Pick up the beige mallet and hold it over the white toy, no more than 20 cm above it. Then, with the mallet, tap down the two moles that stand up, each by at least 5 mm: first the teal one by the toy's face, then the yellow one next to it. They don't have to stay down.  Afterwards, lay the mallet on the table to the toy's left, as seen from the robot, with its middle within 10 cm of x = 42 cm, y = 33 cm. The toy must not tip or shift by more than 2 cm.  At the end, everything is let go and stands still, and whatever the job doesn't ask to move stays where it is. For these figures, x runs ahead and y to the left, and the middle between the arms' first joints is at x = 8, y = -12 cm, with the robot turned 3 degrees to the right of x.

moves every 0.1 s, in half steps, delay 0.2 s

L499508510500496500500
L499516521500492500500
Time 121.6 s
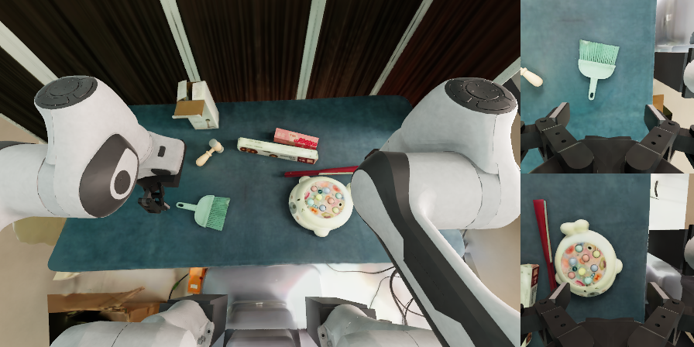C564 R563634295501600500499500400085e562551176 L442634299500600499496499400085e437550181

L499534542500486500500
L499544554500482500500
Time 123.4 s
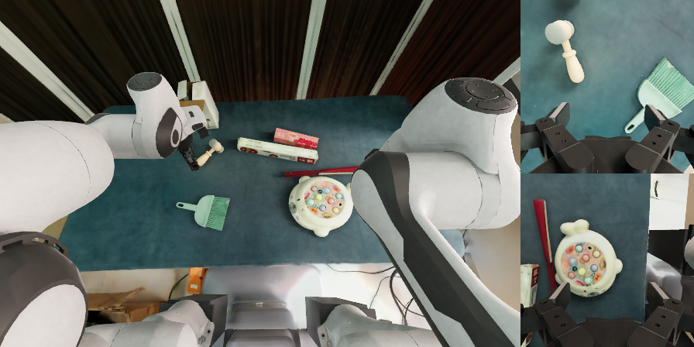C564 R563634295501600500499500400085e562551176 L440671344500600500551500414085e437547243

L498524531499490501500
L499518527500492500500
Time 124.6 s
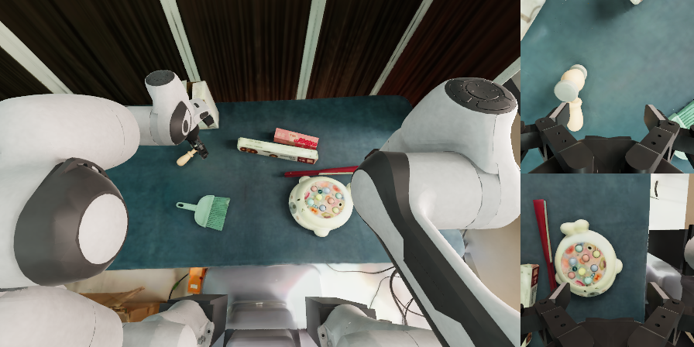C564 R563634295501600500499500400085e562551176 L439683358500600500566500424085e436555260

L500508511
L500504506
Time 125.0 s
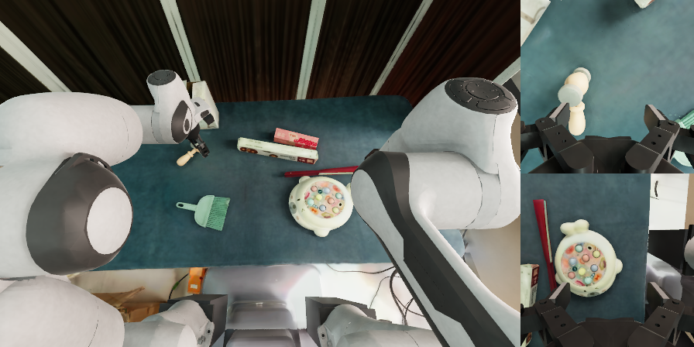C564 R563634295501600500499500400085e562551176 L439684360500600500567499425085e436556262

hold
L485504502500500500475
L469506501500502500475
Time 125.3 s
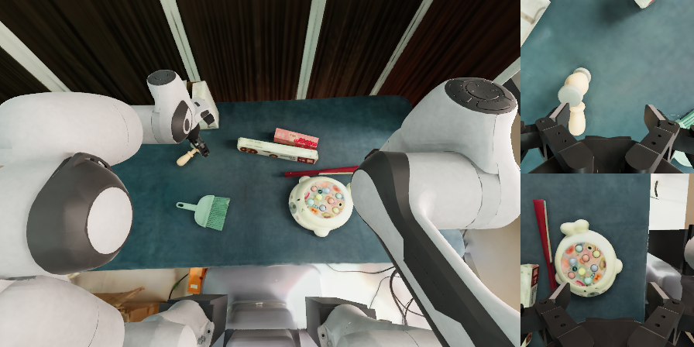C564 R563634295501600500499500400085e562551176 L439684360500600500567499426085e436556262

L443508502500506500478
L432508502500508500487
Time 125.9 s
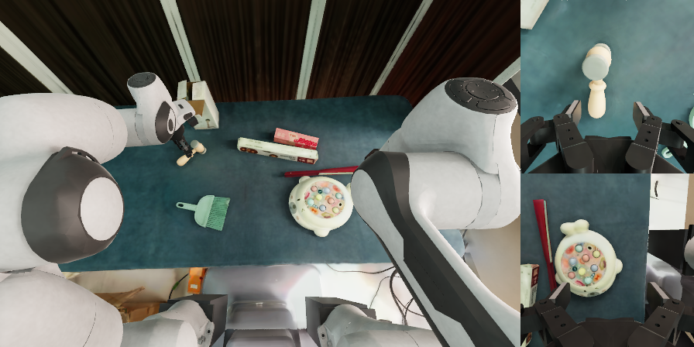C564 R563634295501600500499500400085e562551176 L423687360500600499563500422060e432558264

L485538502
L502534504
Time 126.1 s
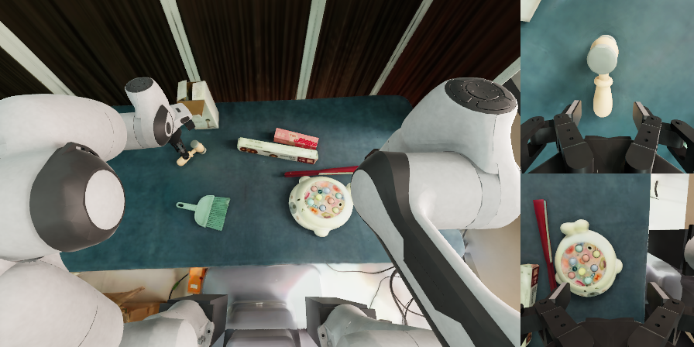C564 R563634295501600500499500400085e562551176 L419694360500600500561500421060e430560267

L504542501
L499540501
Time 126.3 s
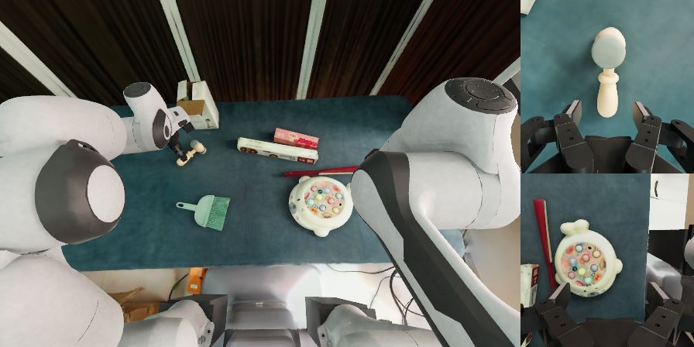C564 R563634295501600500499500400085e562551176 L420696360500600500560500420060e430562269

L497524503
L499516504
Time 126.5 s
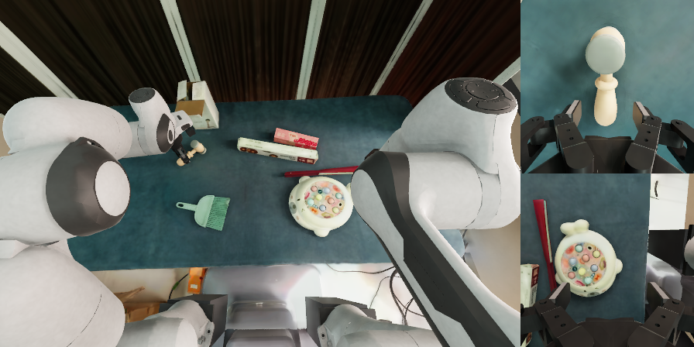C564 R563634295501600500499500400085e562551176 L419701360500600500561500420060e430564271

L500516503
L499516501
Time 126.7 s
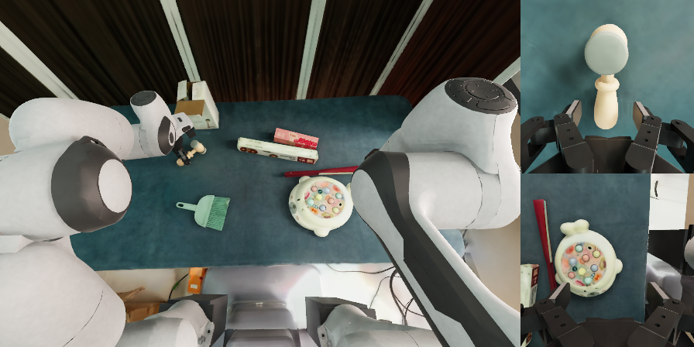C564 R563634295501600500499500400085e562551176 L419703361500600500561500420060e430565272

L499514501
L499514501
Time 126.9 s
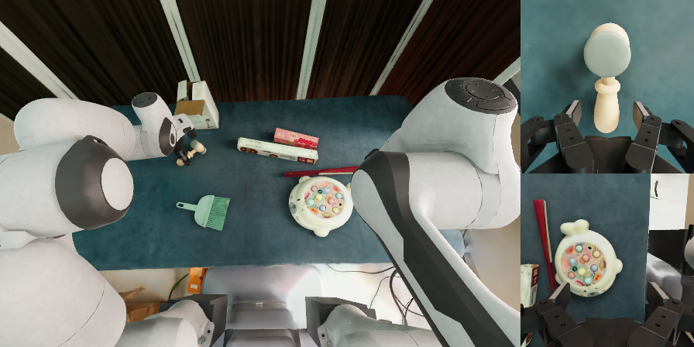C564 R563634295501600500499500400085e562551176 L419704361500600500561500420060e429565273

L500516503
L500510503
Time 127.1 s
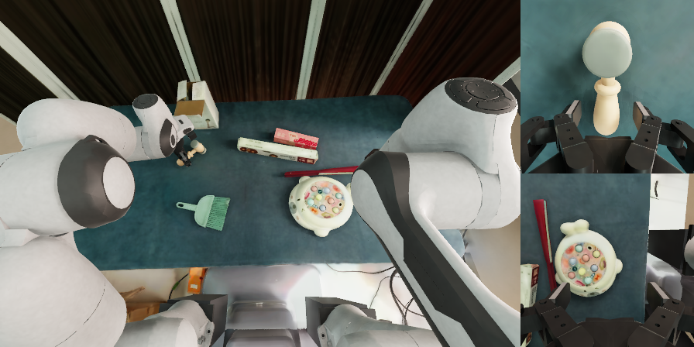C564 R563634295501600500499500400085e562551176 L419705360500600500561500421060e429566273

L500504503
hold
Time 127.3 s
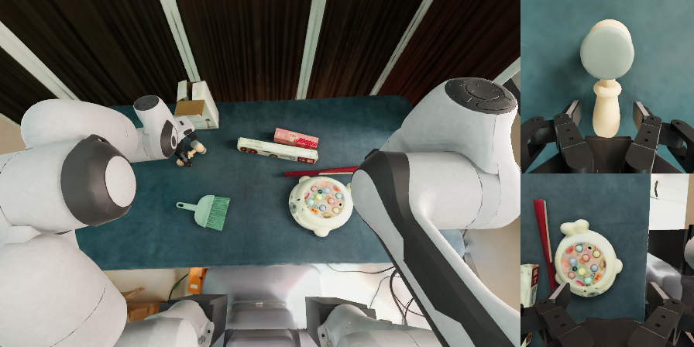C564 R563634295501600500499500400085e562551176 L419707361500600500561500421060e429567274

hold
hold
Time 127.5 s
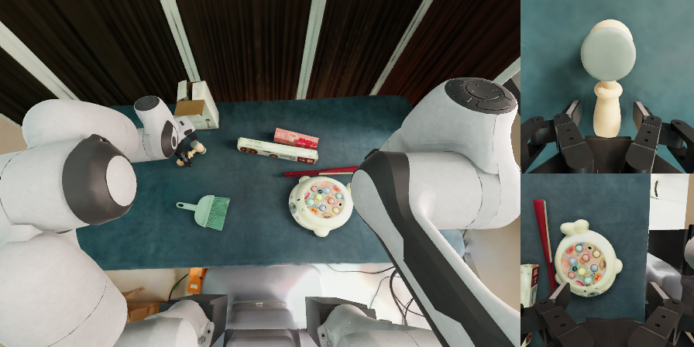C564 R563634295501600500499500400085e562551176 L419707361500600500561500420060e429567274

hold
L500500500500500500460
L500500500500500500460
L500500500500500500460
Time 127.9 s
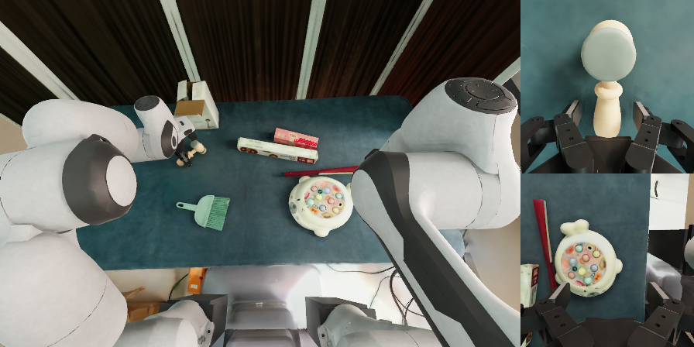C564 R563634295501600500499500400085e562551176 L419707361500600500561500420057e429567274

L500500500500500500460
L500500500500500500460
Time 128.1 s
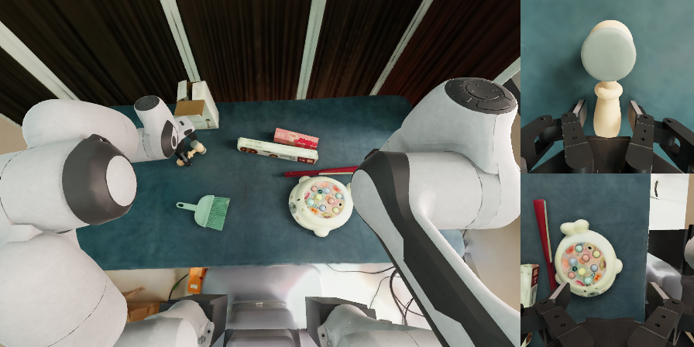C564 R563634295501600500499500400085e562551176 L419707361500600500561500420040e429567274

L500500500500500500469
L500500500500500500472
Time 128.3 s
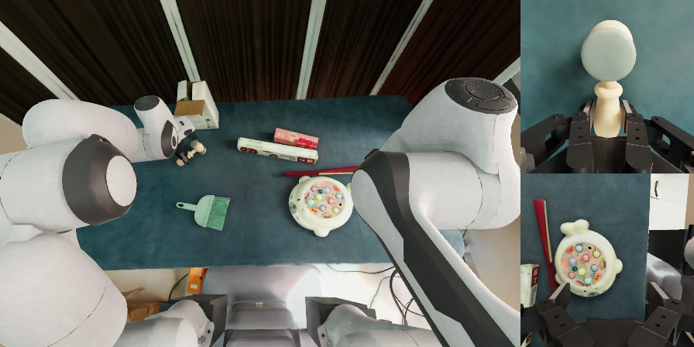C564 R563634295501600500499500400085e562551176 L419707361500600500561500420028e429567274

L500500500500500500472
R511494500 L500484500500500500472
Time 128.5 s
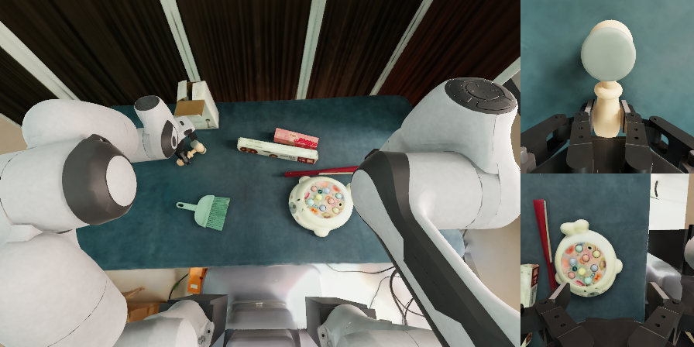C564 R563634295501600500499500400085e562551176 L419707361500600500561500420028e429567274

R524488501 L500470500
R538480500 L508444494
R541478500 L518432487497500503490
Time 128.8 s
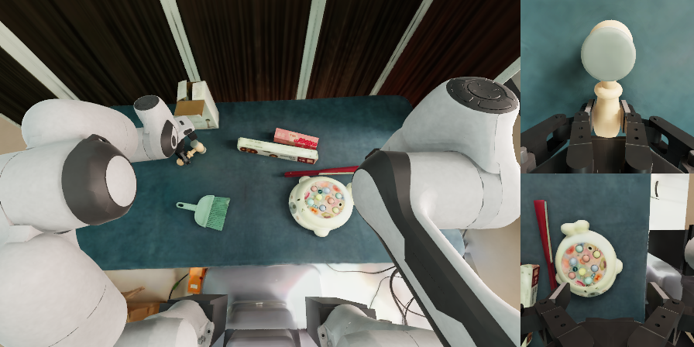C564 R565633295501600500499500400085e562551176 L419704361500600500561500420028e430565273

R537480499 L524436484
R534482499 L533446482497498503490
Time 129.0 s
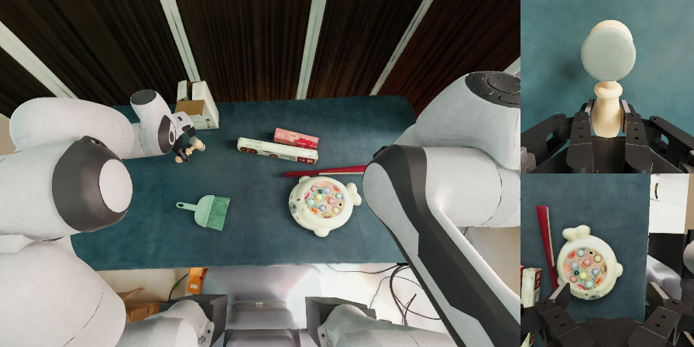C564 R569631295501600500498500400085e562551176 L421697360500600500560500420028e431562269

R534482499 L540458477499496504490
R535480500 L547456473499496504490
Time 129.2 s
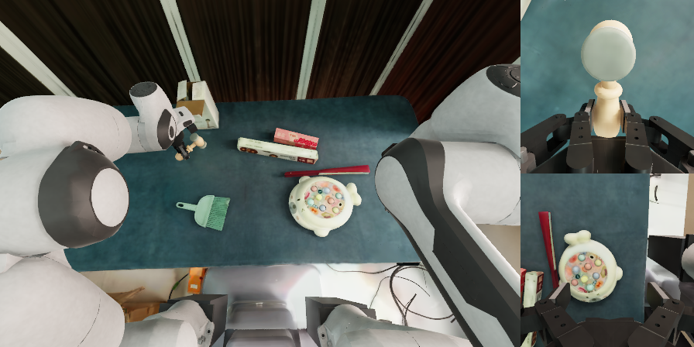C564 R574628295501600500499500400085e562551176 L425690358499600499561500421028e433558265

R524488501 L532468481
R524490501 L529470481497498503490
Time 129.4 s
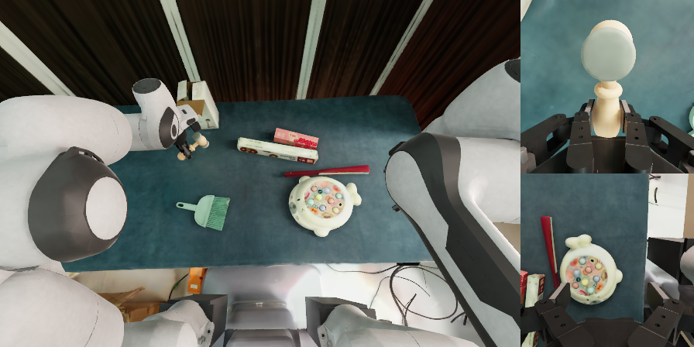C564 R576627295501600500498500400085e562551176 L430687357498600499562500421028e435556262

R528488499 L535472478499496504490
R538480500 L556458473497498506490
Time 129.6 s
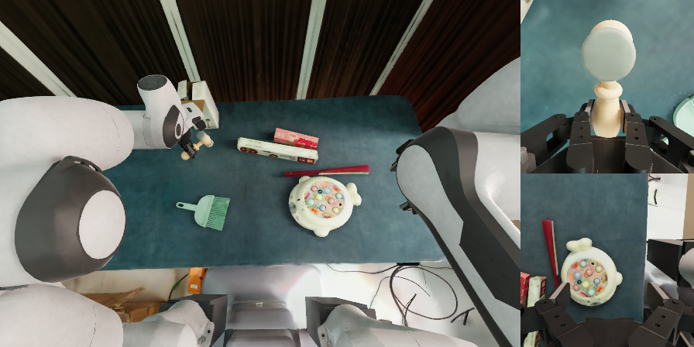C564 R578626296501600500499500400085e562551176 L432684355497600498562500422028e436554259

R525486499 L538468480
R523490502 L528474482499498504490
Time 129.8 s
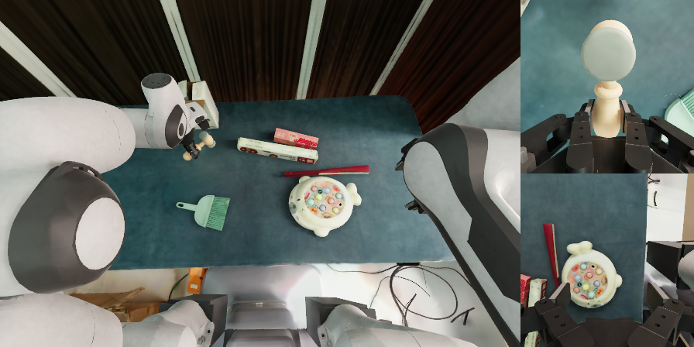C564 R582624295501600500498500400085e562551177 L439680352496600497563501422028e438552256

R528488502 L535474480499496504490
R540480501 L557460471
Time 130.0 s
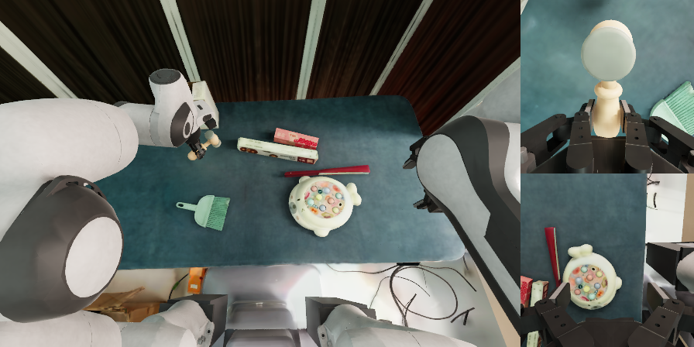C564 R584623296501600500499500400085e562550177 L441678351495600497563501423028e439551253

R525486499 L539468479
R521490501 L529480481499496504490
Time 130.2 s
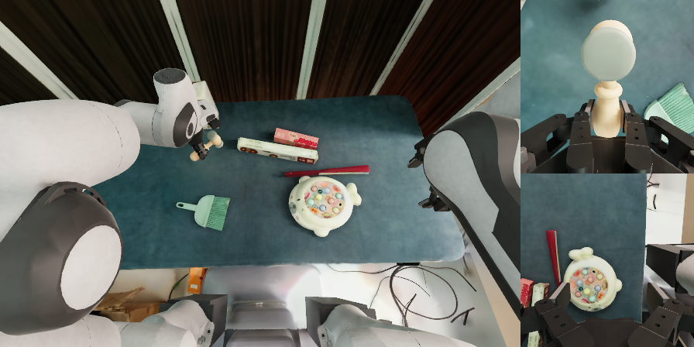C564 R588621296501600500498500400085e562550178 L448674348494600496564501423028e440550250

R527488501 L539486476499496504490
R540482501 L564472470499498504490
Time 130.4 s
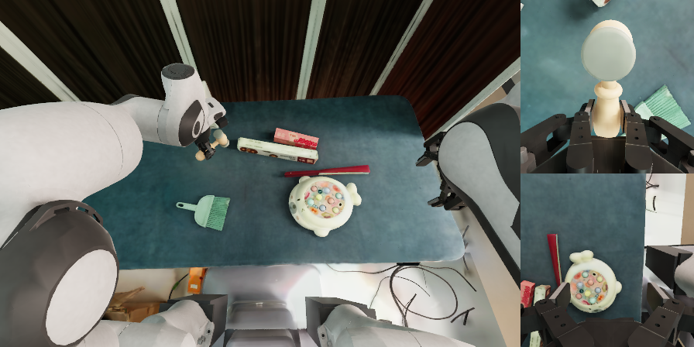C564 R589620296501600500499500400085e562550178 L450672347493600495565501424028e441548248

R527486501 L542478476
R521488501 L530490479499496504490
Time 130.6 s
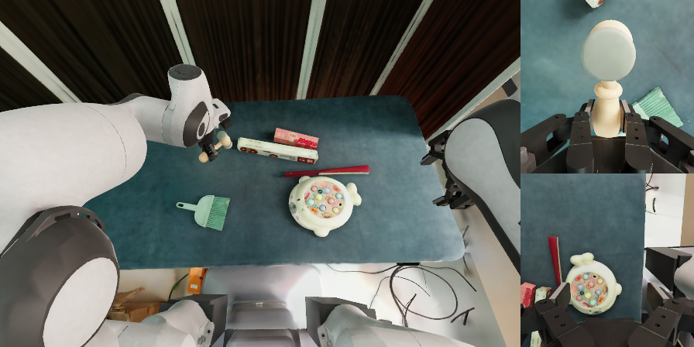C564 R593618296501600500498500400085e562550179 L458669344492600495565501424028e442548245

R527486501 L540498477499496504490
R538482500 L568492468497498506490
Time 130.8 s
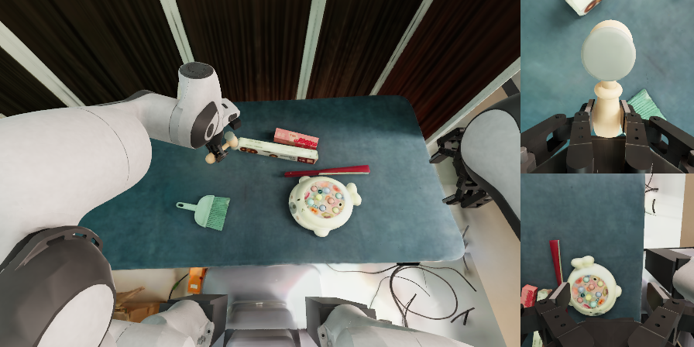C564 R595617296501600500499500400085e562549180 L460668342492600494566501425028e443547244

R527488501 L545490479
R523490502 L532496481499498504490
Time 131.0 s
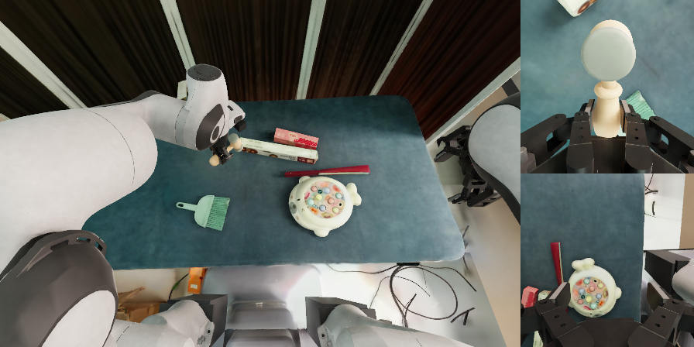C564 R599615296501600500498500400085e563549181 L468667339490599493566501425028e444547243

R527486501 L542504479499496504490
R538480500 L568506468
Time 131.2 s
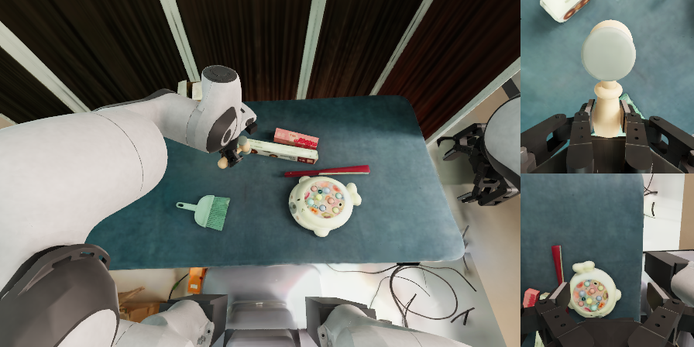C564 R601614296501600500499500400085e563548182 L470667337490599493567502426028e445547242

R525488499 L546504480
R516494501 L532506483499498504490
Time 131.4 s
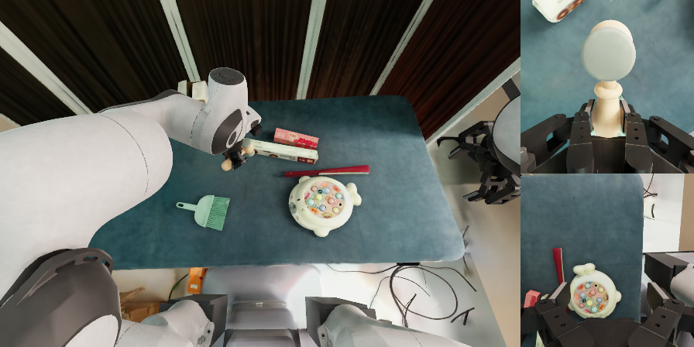C564 R605612296501600500498500400085e563548183 L479667333488599492567502426028e446547242

R513494501 L539508479499496504490
R521490501 L568508468499496504490
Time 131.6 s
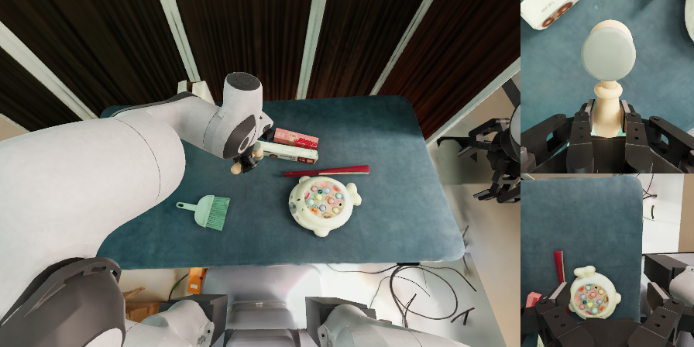C564 R606611296501600500499500400085e563548183 L481668332488599492568502427028e447547242

R517492499 L546504480
R506498500 L532504486499498504490
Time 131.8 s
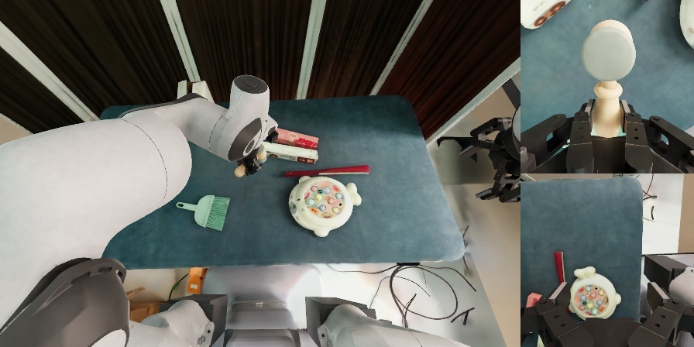C564 R608610296501600500499500400085e564547184 L489669328487599491569502427028e448547242

L542508484499498504490
L568510471497498506490
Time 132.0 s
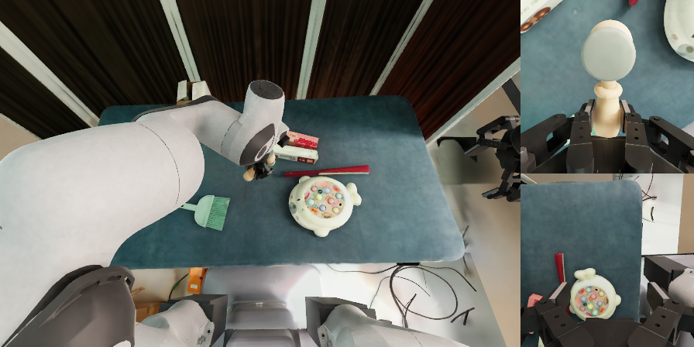C564 R609610296501600500499500400085e564547184 L493670326486599490569503428028e450548243

L546504480
L533502485499496504490
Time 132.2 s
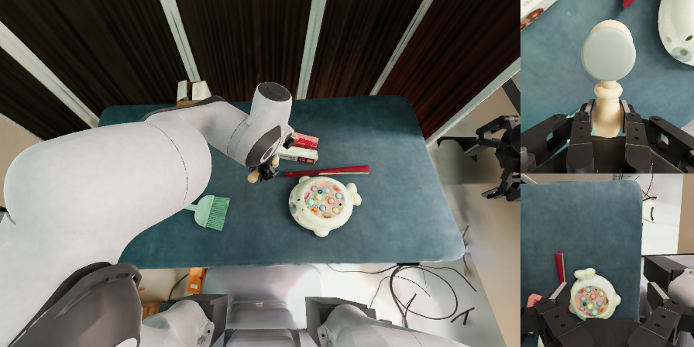C564 R609609296501600500499500400085e564547184 L499671323485598489569503428028e451548244

L542504482
L568510468499498504490
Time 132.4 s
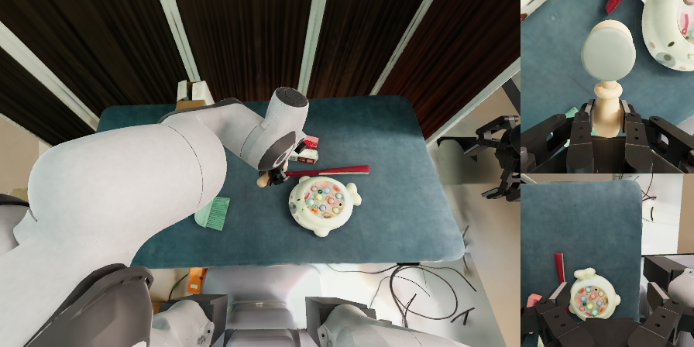C564 R609610296501600500499500400085e564547184 L503671322484598488570503429028e453549245

L546506480
L534504488499498504490
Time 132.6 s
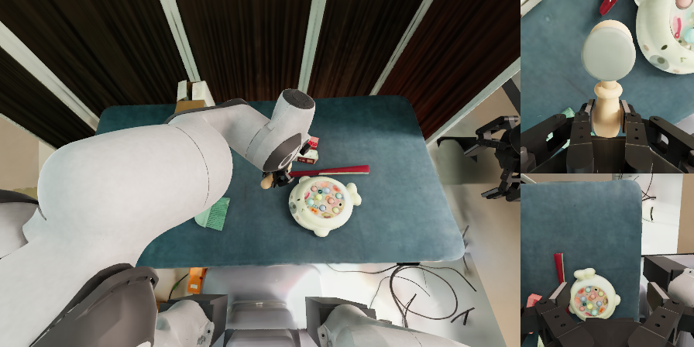C564 R609610296501600500499500400085e564547185 L511672318483598488571503429028e455550246

L542504484499496504490
L570508469499496504490
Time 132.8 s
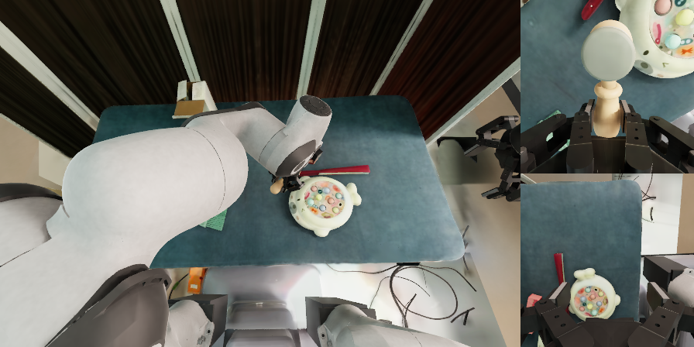C564 R609610296501600500499500400085e564547185 L512672317482598487571504430028e456550246

L549506480
L528502491500498503490
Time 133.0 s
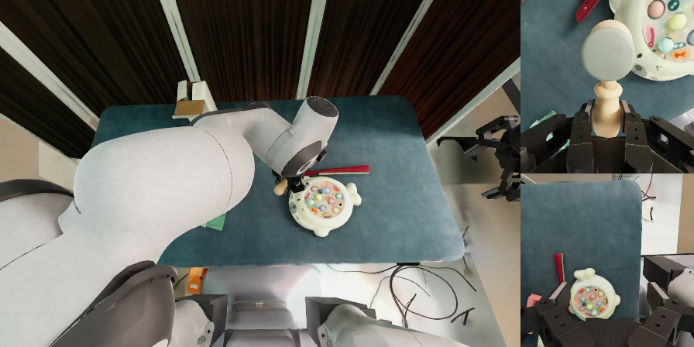C564 R609610296501600500499500400085e564547185 L522673313481597486572504431028e459552248

L525502491
L540504483499498504490
